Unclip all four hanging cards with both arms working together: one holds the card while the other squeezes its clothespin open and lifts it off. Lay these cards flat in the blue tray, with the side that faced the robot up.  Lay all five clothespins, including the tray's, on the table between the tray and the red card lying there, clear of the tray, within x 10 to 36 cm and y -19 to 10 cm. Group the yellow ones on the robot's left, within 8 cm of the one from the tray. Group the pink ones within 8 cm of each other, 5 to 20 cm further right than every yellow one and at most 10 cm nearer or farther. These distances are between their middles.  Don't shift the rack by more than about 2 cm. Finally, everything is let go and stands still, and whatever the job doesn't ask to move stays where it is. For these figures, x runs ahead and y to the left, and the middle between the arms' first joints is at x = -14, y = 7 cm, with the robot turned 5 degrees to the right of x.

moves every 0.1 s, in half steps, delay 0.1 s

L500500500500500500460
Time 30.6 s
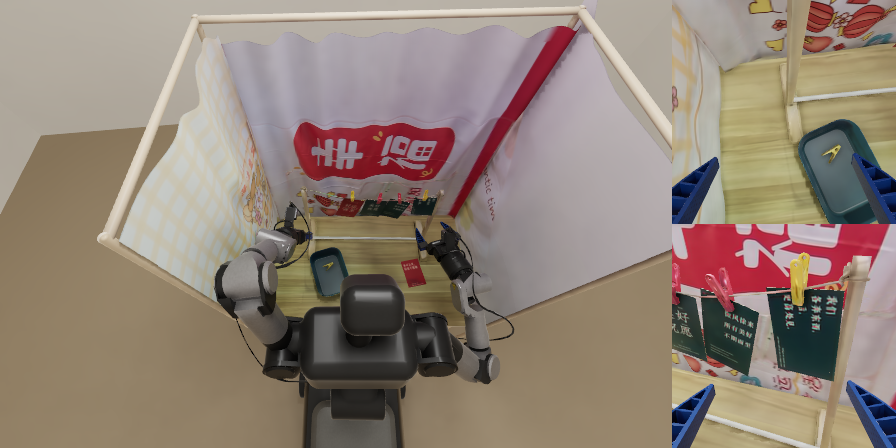C562 R585768391474526593596499527102e610777266 L450774389507582556600498490102e441668304

L500500500500500500460
L500500500500500500460
L500500500500500500478
L500500500500500500490
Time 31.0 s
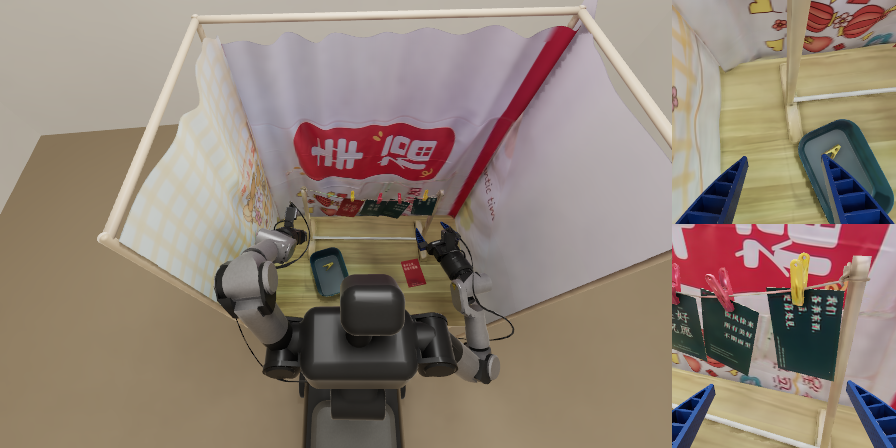C562 R585768391474526593596499527102e610777266 L450774389507582556600498490052e441668304

hold
hold
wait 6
L506496501e498500498
L526488502500506498500e494498495
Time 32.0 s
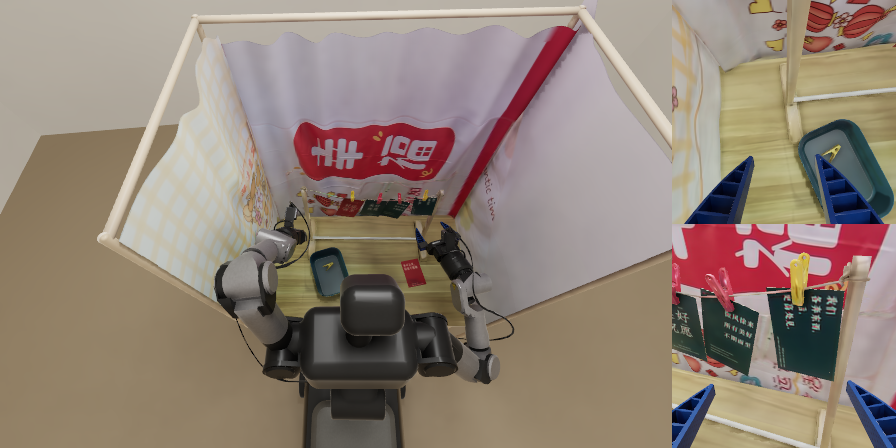C562 R585768391474526593596499527102e610777266 L450774389507583556600498491047e441668304

L554472501502516496500e487498487
L578454501503520494500e482496479
L596436500505524492500e478496474
L610416495507530493500e471496470
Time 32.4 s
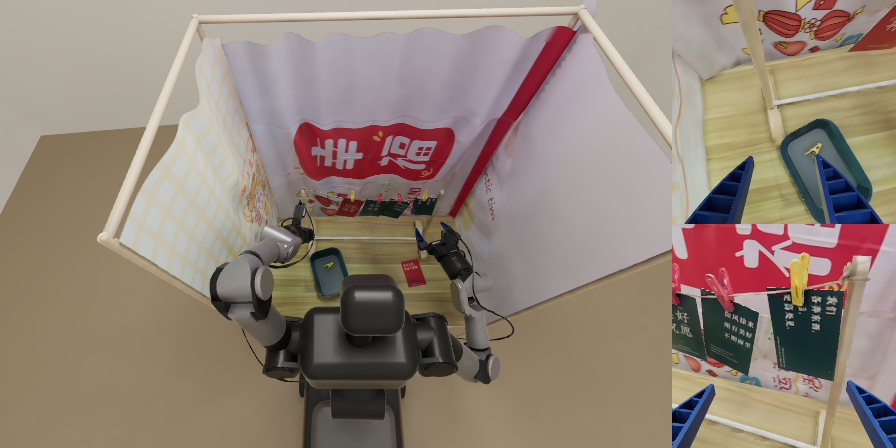C562 R585768391474526593596499527102e610777266 L462768388516582555598495480047e438668301

L617396486510532495500e467498467
L621376478516534497500e465500461
L614356466522536498500e460502457
L602338453526534500500e456506456
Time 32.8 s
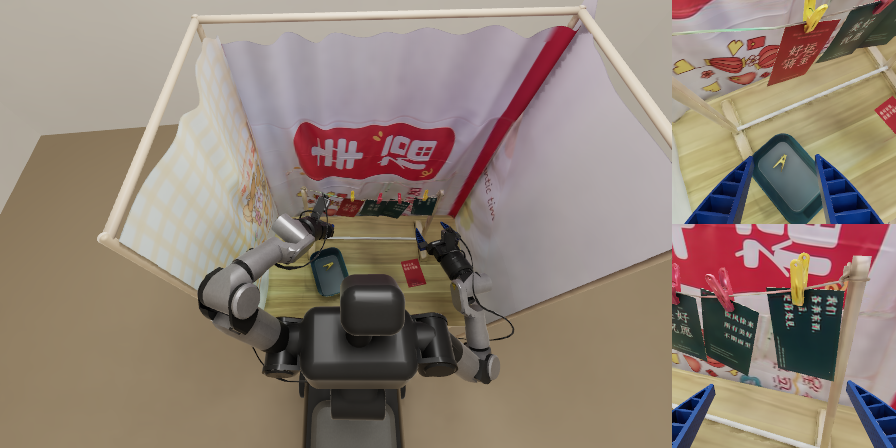C562 R585768391474526593596499527102e610777266 L485746384531577556590495457047e431668294

L589324438532532499500e454510454
L572312426538528501500e452514454
L551308411542522500500e452518456
L529306399544520496500e450524458
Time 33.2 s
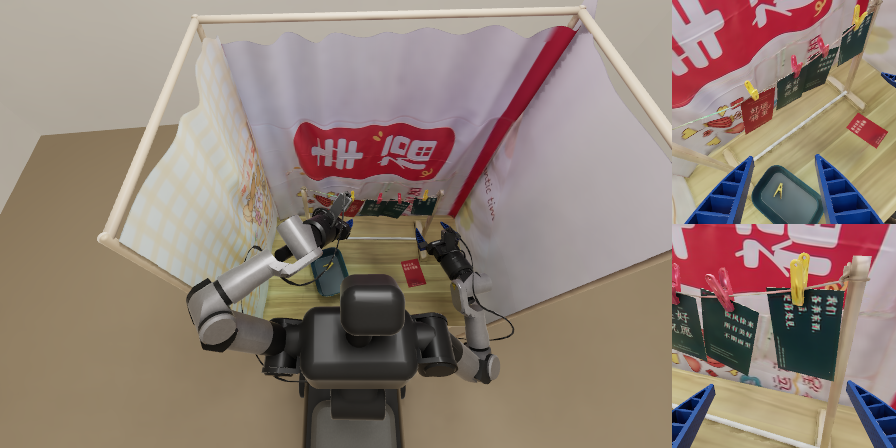C562 R585768391474526593596499527102e610777266 L501710371542564565579509440047e421670285

L508310387546516494500e450528460
L488320379547510492500e453530464
L471336374545506488500e455532470
L455354373541504484500e458534476
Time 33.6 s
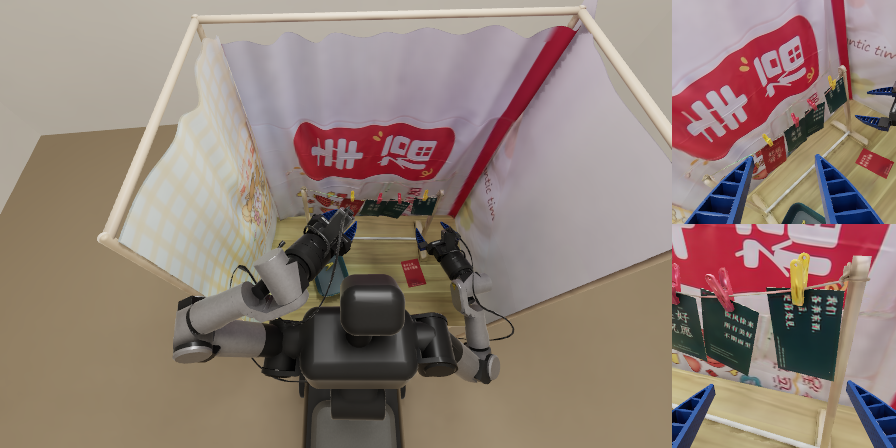C562 R585768391474526593596499527102e610777266 L500672348550539578575526439047e412676277

L443376376539502483500e462534479
L438398385534502481500e464532483
L441420401527502482500e473528486
L447440418521500484500e479522490
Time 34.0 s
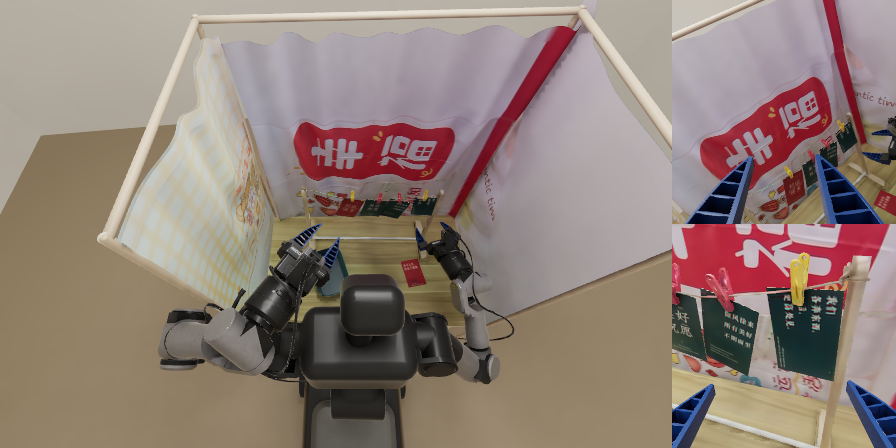C562 R585768391474526593596499527102e610777266 L488649324553512584578532446047e404682273

L459460439515500489500e485516493
L477478464509500493500e492510497
L491490487e496504500
L498498496
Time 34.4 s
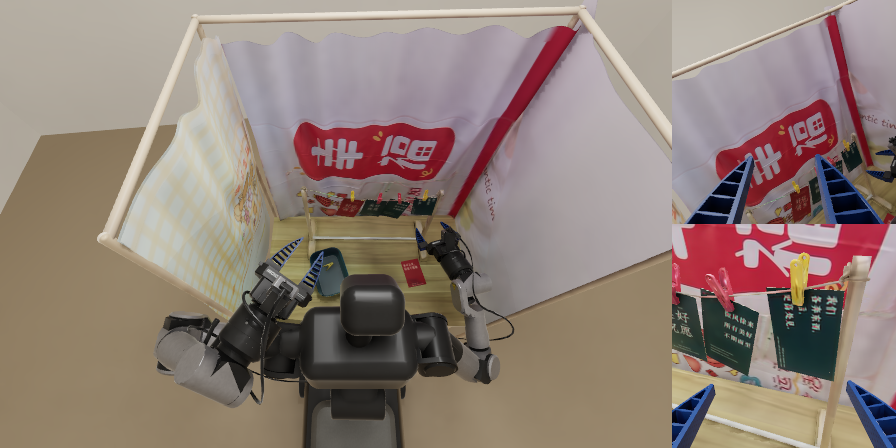C562 R585768391474526593596499527102e610777266 L481641314553500585580531449047e401685272

hold
hold
hold
hold
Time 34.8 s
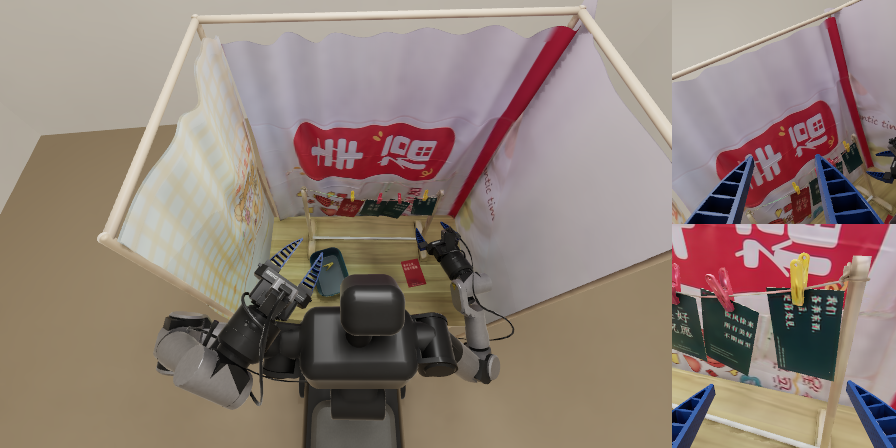C562 R585768391474526593596499527102e610777266 L481641313553500584580531449047e401685272

hold
L496504504498502498500e496504504
L489514515494504497500e489512511
L479530532485506493500e478524520
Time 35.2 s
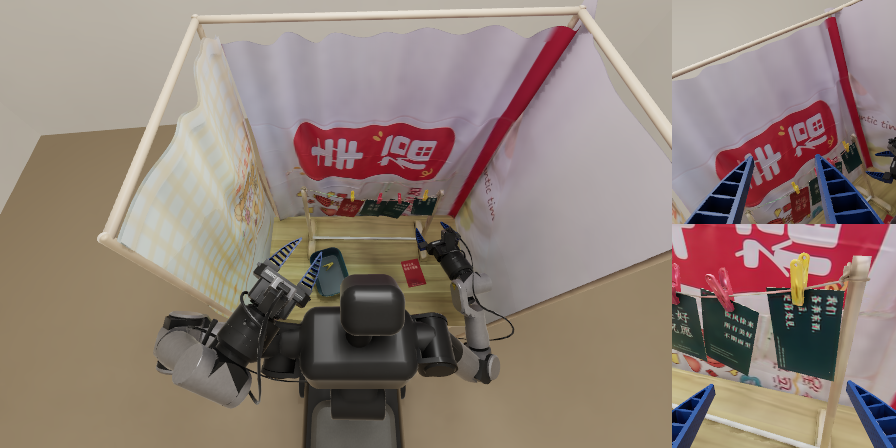C562 R585768391474526593596499527102e610777266 L480642314554500584580530448047e400687273

L468548545479506492500e468538529
L456562554473508488500e461554532
L449576557469508485500e456572528
L441590557466506481500e453588518
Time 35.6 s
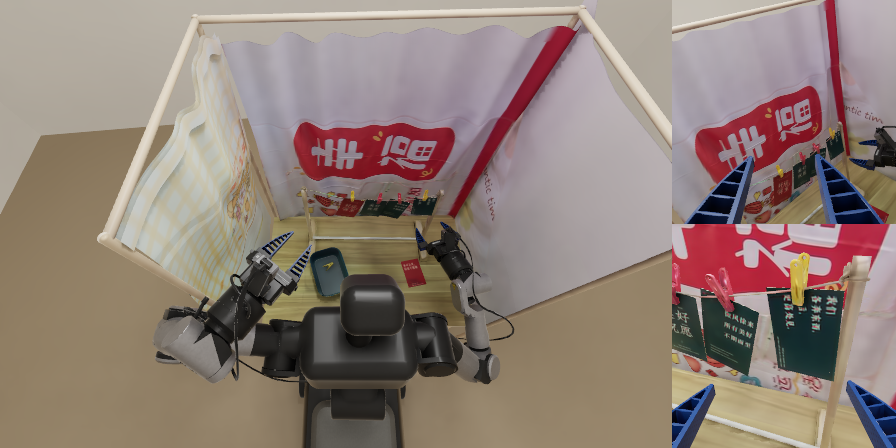C562 R585768391474526593596499527102e610777266 L473653324559510580579515440047e393696278

L438604551466504477500e456602506
L436612544464502473500e463614485
L434618532464498473500e473616462
L438622521464492473500e485616441
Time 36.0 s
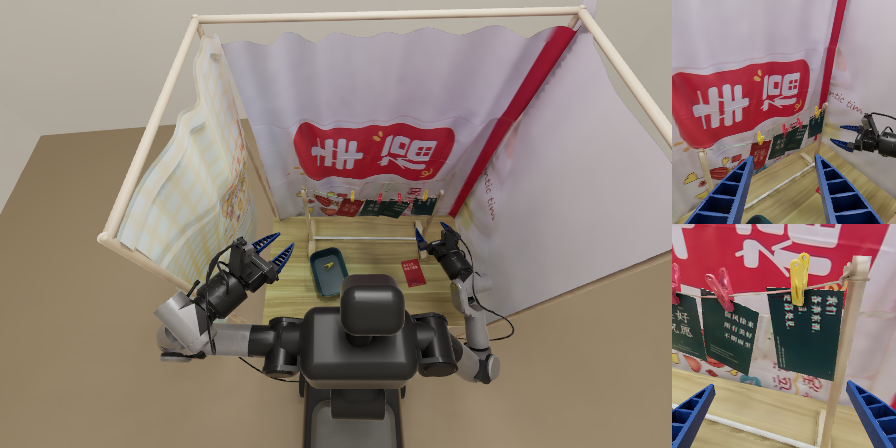C562 R585768391474526593596499527102e610777266 L460675333564519575577485438047e385717277

L443622509466488473500e501608420
L449620496466484473500e518598402
L457614488468480475500e533582391
L466604481468478477500e546562386
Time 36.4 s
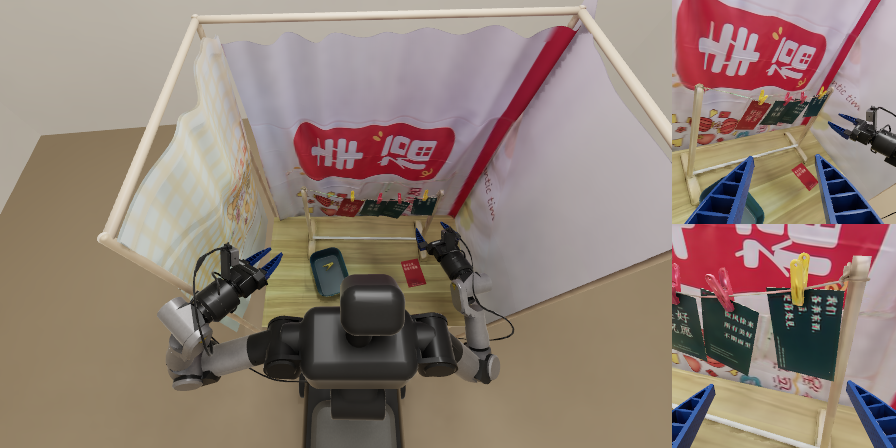C562 R585768391474526593596499527102e610777266 L449700334561525575576456453047e386738260

L474596476470476480500e558542387
L482584475473476484500e565526394
L488572477475476486500e566512408
L492560479479478490500e564504422
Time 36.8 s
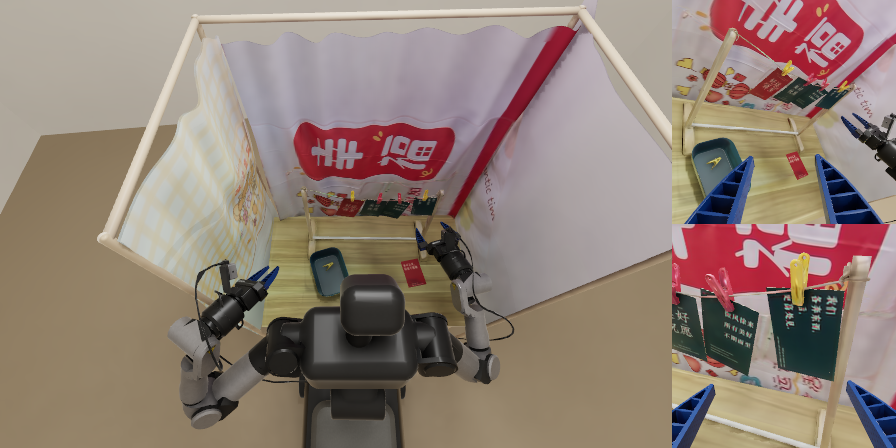C562 R585768391474526593596499527102e610777266 L444719329552533578575438477047e398747239

L496548482483482493500e557498439
L497534486488488495500e542494456
L499520492492494497500e526496476
L500506498e509498491
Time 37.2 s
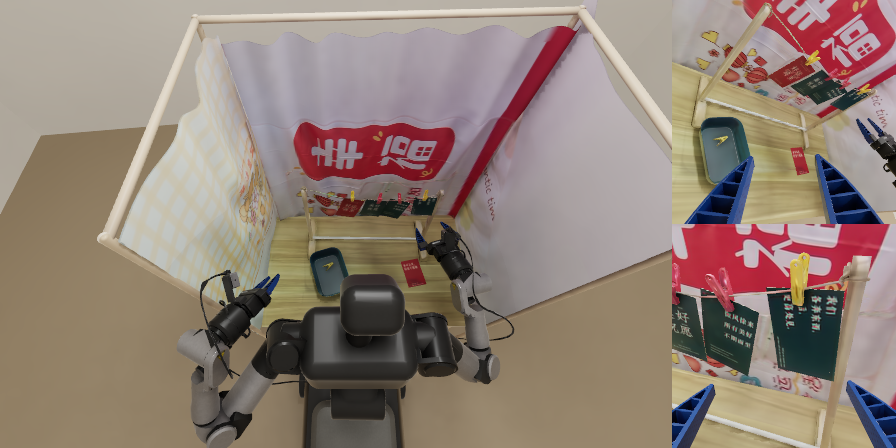C562 R585768391474526593596499527102e610777266 L443728325545540580573432493047e408747227

hold
hold
hold
hold
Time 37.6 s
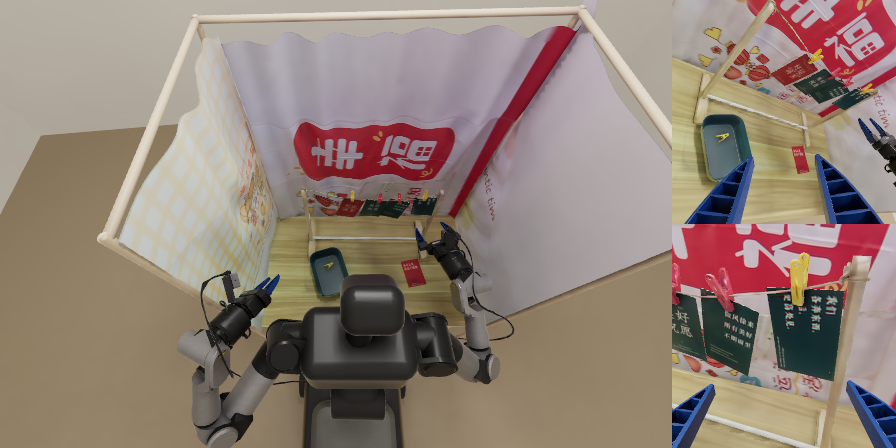C562 R585768391474526593596499527102e610777266 L443729325545541580573432494047e409747226

hold
hold
L502502500e502504498
L504506500499502494500e504504498
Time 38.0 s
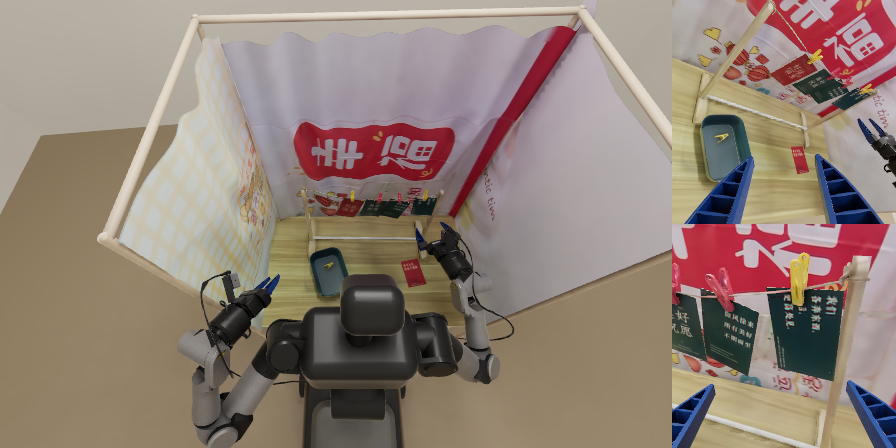C562 R585768391474526593596499527102e610777266 L443728325545541580573432494047e409747226

L510510499497506490500e506506497
L514514499493508485500e504504498
L518518498492510479500e508504495
L522520498492512475500e509508493
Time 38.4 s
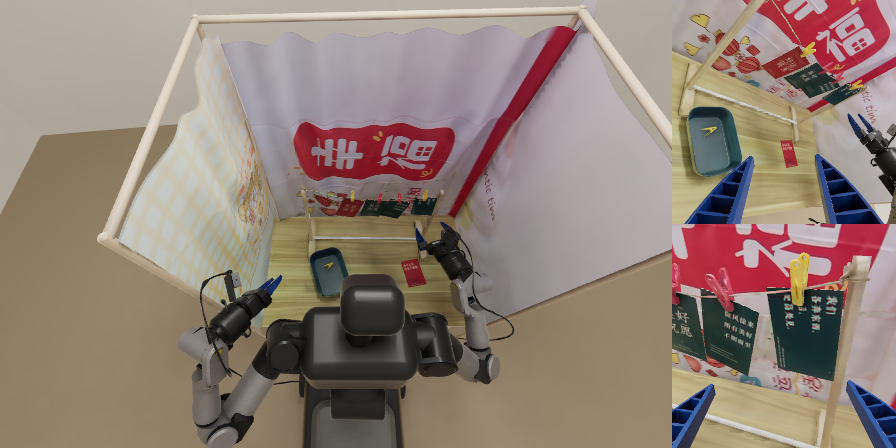C562 R585768391474526593596499527102e610777266 L445730325552539576567426492047e410748226

L524520496489512471500e512508495
L528518494491514467500e513510493
L528514494493514460500e515512493
L528512496492514457500e517512492
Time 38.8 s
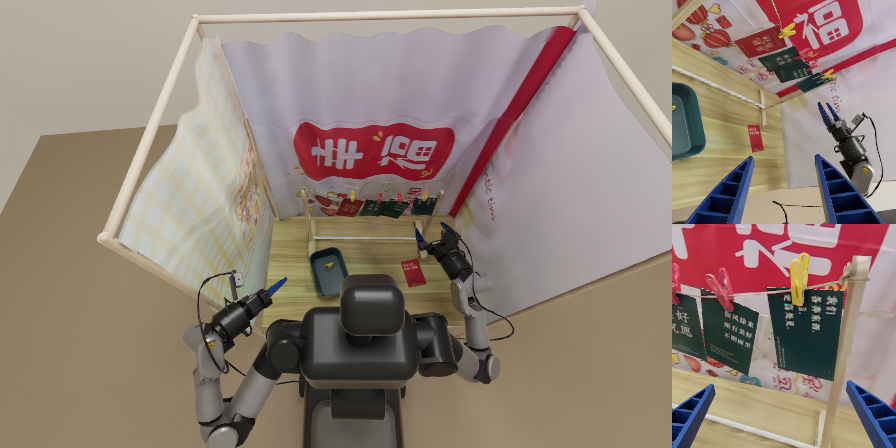C562 R585768391474526593596499527102e610777266 L450734324567529569547412491047e412750224

L528508496492512455500e517510490
L524502496492510451500e521512490
L520498496494508448500e523514490
L516494497495506446500e525514490
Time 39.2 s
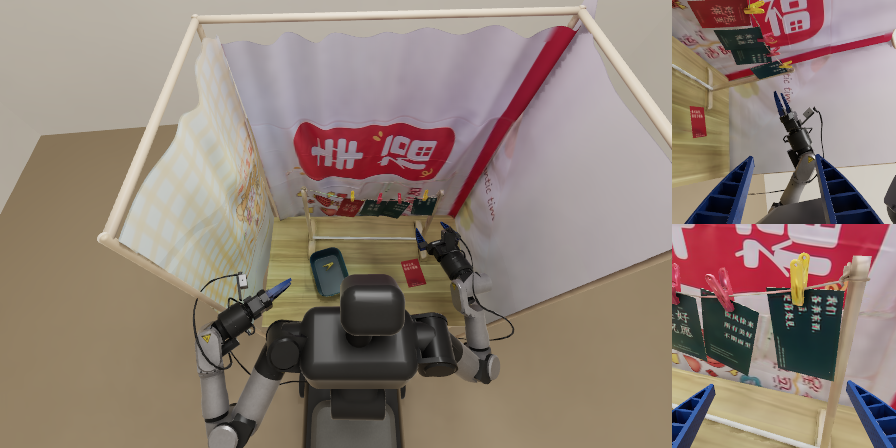C562 R585768391474526593596499527102e610777266 L456734323579507561515401493047e416752222

L510492499497504444500e527514490
L504490502497502444500e529514489
L498490504497498444500e531512489
L491492507497494444500e533512487
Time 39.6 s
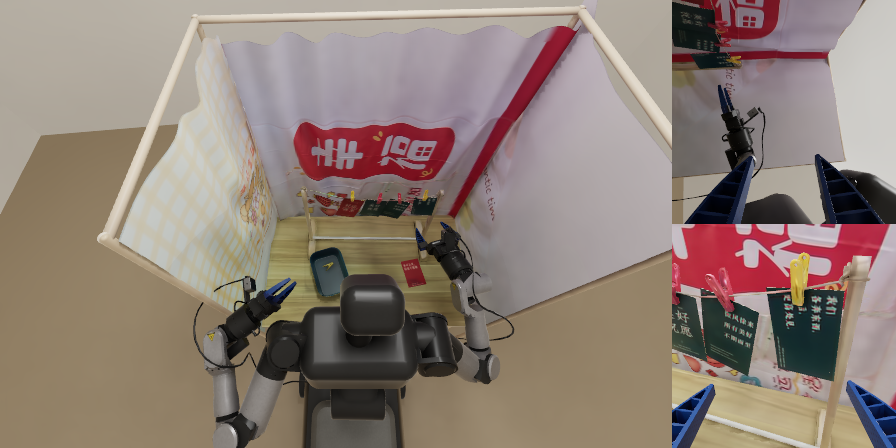C562 R585768391474526593596499527102e610777266 L457732323577477560475403494047e422755220

L487496507495494444500e533510489
L485498507495492446500e533510489
L483502510496490448500e533508489
L481504510494490452500e533508491
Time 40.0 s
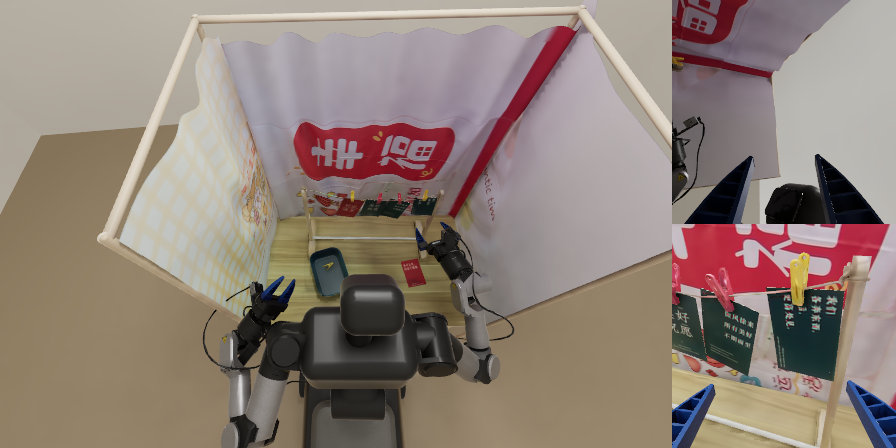C562 R585768391474526593596499527102e610777266 L454731325558451565440420494047e429757218

L481506508494492456500e531506491
L482508506495490460500e530506493
L485512507495490462500e528504494
L487512507495492466500e524504496
